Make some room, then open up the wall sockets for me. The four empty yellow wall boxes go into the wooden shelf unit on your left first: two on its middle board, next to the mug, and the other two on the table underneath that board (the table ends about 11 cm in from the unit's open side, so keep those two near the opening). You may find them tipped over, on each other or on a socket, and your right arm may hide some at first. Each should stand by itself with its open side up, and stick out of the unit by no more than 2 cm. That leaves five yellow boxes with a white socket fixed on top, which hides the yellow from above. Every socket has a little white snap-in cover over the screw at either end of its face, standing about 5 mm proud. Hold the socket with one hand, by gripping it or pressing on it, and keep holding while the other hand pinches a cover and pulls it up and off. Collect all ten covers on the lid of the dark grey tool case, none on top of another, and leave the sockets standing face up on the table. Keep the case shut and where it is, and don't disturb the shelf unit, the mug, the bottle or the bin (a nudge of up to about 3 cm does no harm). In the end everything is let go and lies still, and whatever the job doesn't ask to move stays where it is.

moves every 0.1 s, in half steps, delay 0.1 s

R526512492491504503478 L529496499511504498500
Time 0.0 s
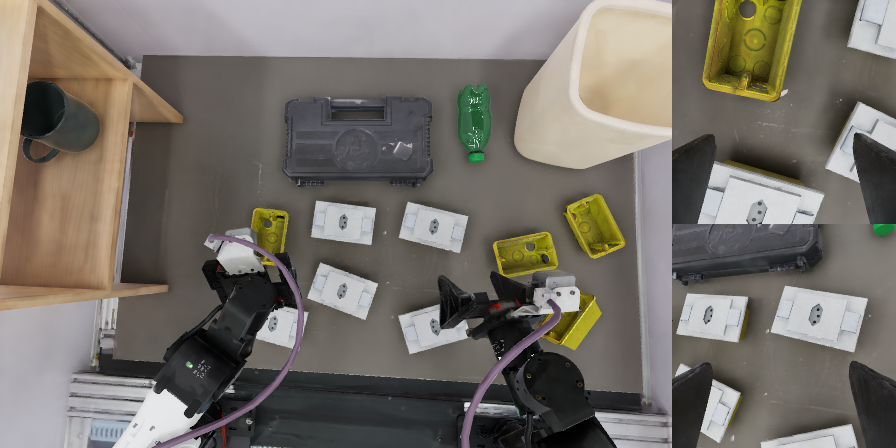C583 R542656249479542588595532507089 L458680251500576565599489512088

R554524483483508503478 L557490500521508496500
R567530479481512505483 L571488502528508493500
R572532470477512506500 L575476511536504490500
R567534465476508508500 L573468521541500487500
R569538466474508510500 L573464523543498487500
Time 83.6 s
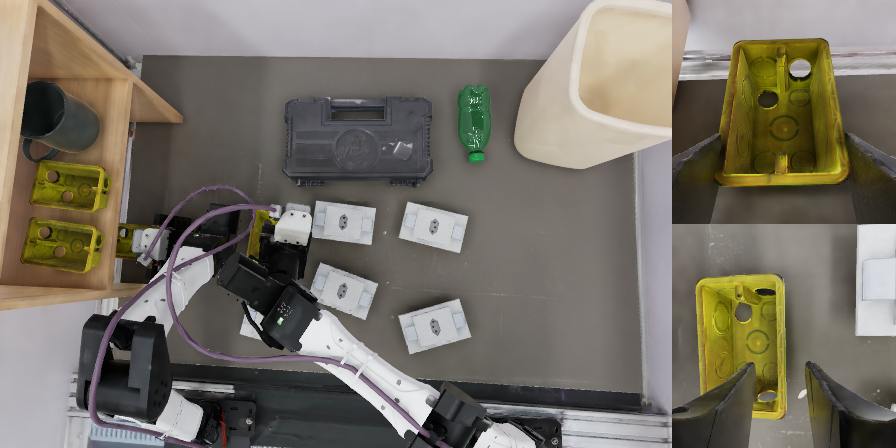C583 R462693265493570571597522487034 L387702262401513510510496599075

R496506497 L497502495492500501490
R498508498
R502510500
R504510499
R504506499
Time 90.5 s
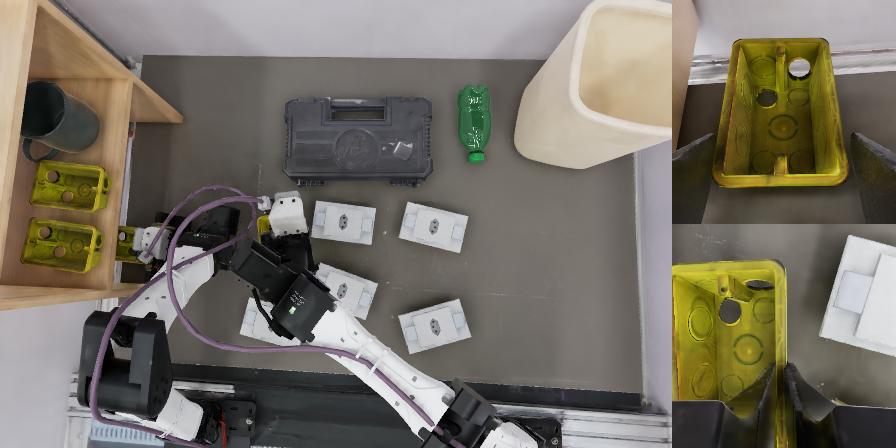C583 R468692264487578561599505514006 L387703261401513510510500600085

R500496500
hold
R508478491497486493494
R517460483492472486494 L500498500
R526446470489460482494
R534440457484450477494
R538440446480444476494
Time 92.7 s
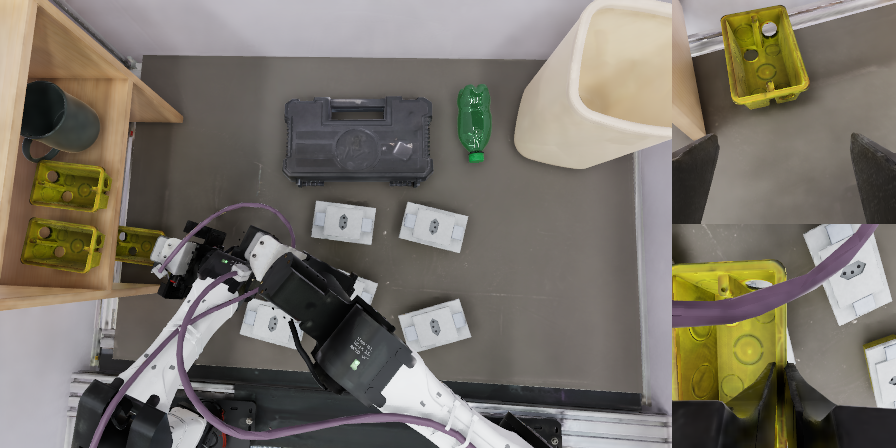C583 R487663246467589531550489586006 L410688257409527531533504594086

R574490471495436507494 L591506467467542466500
R567490475498432512494 L589508469469546468500
R561496478499430516494 L586508473471546470500
R552500481503430519494 L586512475472550475500
R548506480502430521494 L587512477474552477500
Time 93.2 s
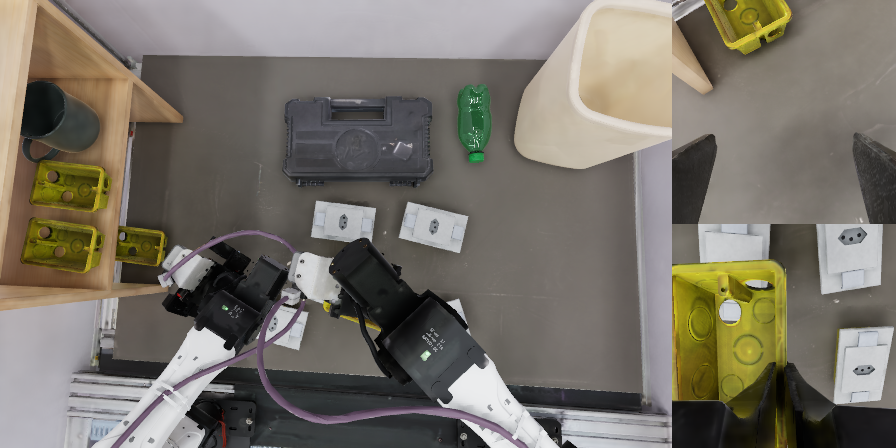C583 R503663246460590519522489597006 L423685250424545547556510582088

R543508477506428523494 L585510479478556478500
R539504476508428526494 L585508481479556480500
R535504476509430528494 L584506482483558483500
R531502473511430530494 L588504485485560483500
R528504470512432533494 L588504485486560485500
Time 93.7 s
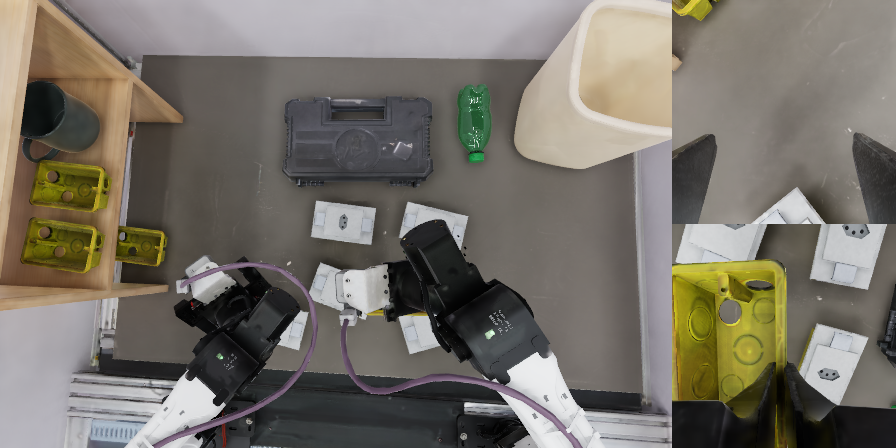C583 R516665249450586510490483598006 L436684245446556562580511559088

R527504464514434535494 L588500485490562486500
R493500446514438537494 L588498487494562489500
R461496432514442537494 L588496487496564489500
R449490434507456532494 L587494489497564491500
R453488445501468527494 L589492489499564492500
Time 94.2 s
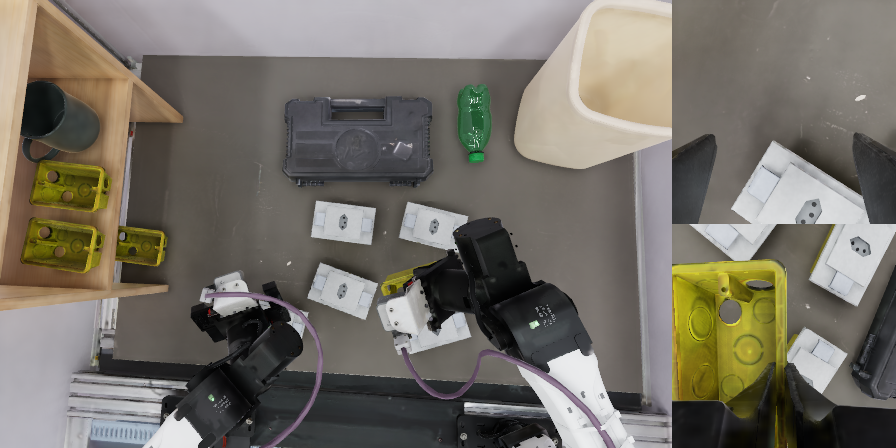C583 R521667247438578502463469588006 L449682240473561575596510526088

R467488458497480520494 L591490490503564492500
R476496461491486517494 L591490490507564493500
R481498460489488514494 L591486490510564492500
R481498458487490514494 L593482490512564492500
R483498460488490512494 L595478490516566493500
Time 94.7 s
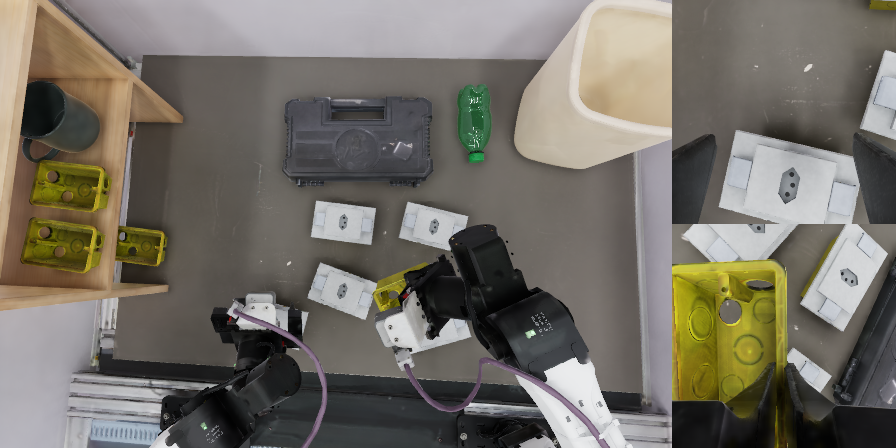C583 R519667246435576500460465585006 L458681236497559581599510497088

R485494471490494510494 L595476490518566493500
R489494480493496507494 L594474488521566494500
R497500485493498503494 L595470489524564492500
R502502490 L595466489526564492500
R503504492 L598462487528564493500
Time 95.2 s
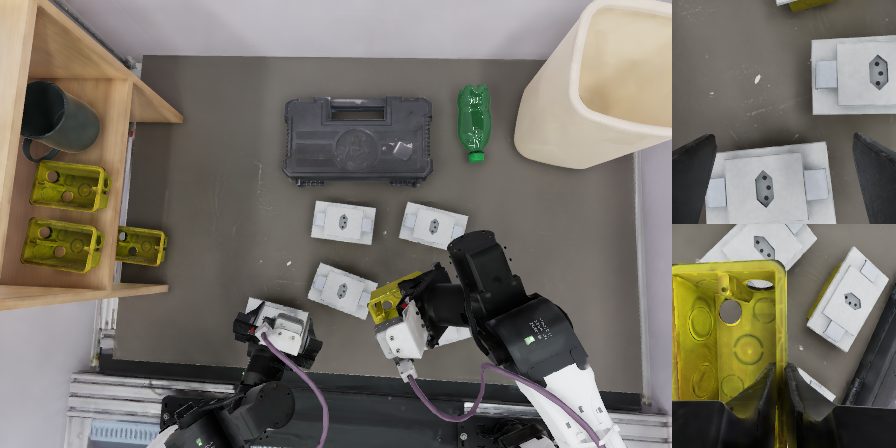C583 R516666242431572496459466584006 L469679232523552582593513466088

R503504496 L596458487530562491500
L596456485532562489500
L579460490526550488500
L575458491526546488500
L571456490526544488500
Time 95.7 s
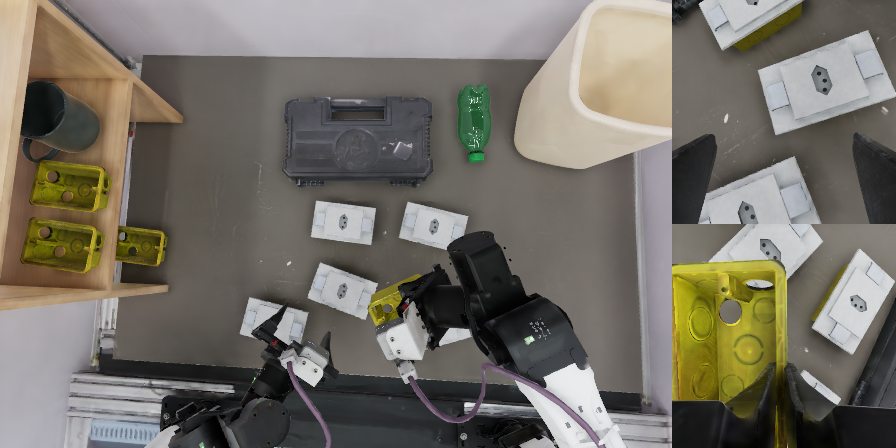C583 R517666241431572494459467585006 L478677229545543578580520443088

L571458488526542488500
L563460489522536488500
L559460490521532485500
L554462491521530487500
L555466489521530487500
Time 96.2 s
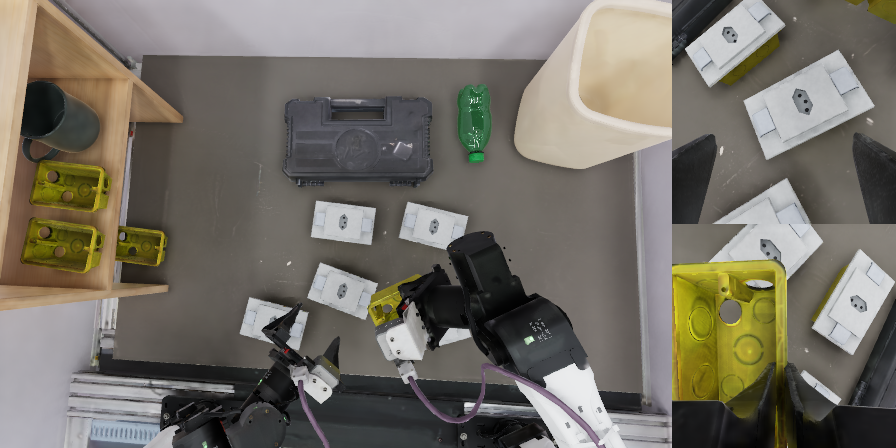C583 R516666241431572494458467585006 L484675228555536575571526435088

L555464489521532487500
L555464489519532487500
L553466489519530487500
L546468490514524488500
L540474491512520488500
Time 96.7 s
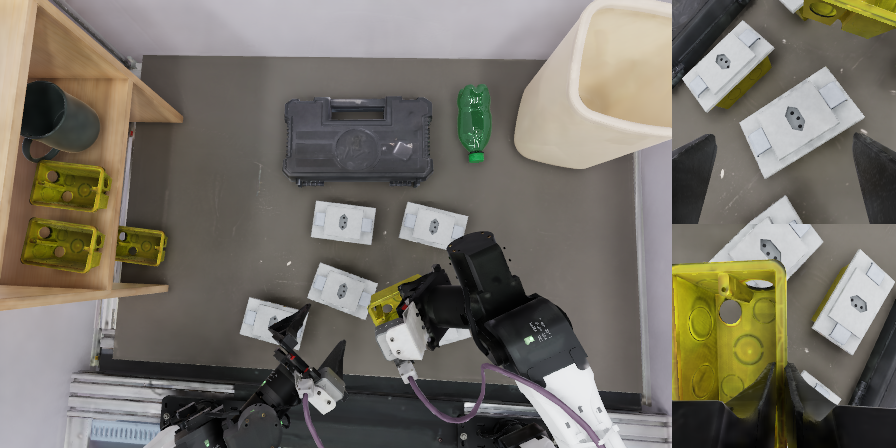C583 R516666241431572494458467585006 L487673227562530572565531431088

L538476493508518489500
L536478494508516489500
L534480494506516489500
L534480494506516489500
L530480493506514491500
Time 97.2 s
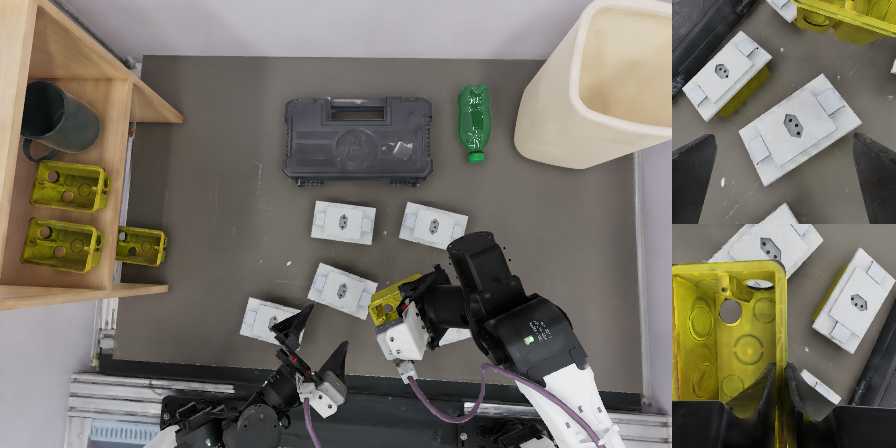C583 R517666241431573495458467585006 L488672227565528571563532429088

L523482496506510491500
L514484499503506492500
L508488499503502494500
L502494500
hold
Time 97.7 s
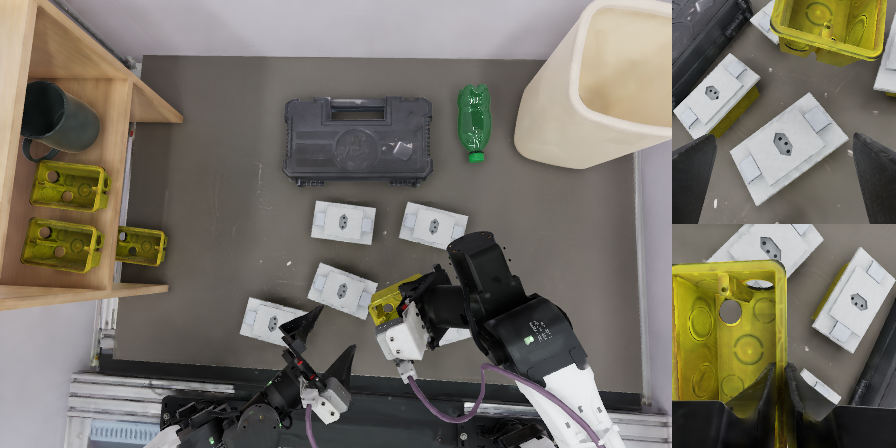C583 R517666241432573495458467585006 L492670226570524567560531426088

hold
L498504502
L498504502
L498504502
L498502500
hold
L515496497510512500500
L530492493520522500500
L527490495520520500500
L536482494525524496500
